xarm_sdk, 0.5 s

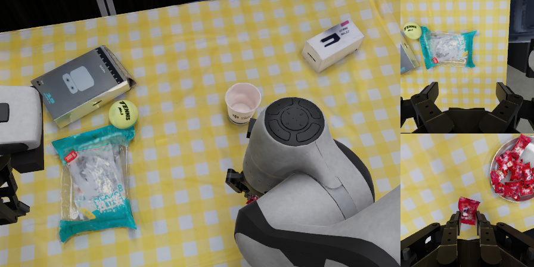R 311 -106 108, 1 0 -100, -36 -93 0, 22. L 332 252 321, 2 -2 -100, -100 -1 -2, 85. Camera 114 35 880, 40 -6 -91, -16 -99 0
right.set_servo_cartesian([311.1, -106.1, 108.4, -179.8, -0.5, -21.0])
right.set_gripper_position(216)
left.set_servo_cartesian([331.6, 252.3, 321.2, -179.1, -1.0, -89.7])
left.set_gripper_position(850)

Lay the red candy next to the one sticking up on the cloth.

right.set_servo_cartesian([290.4, 7.1, 54.6, -179.9, 0.2, -20.9])
right.set_gripper_position(0)
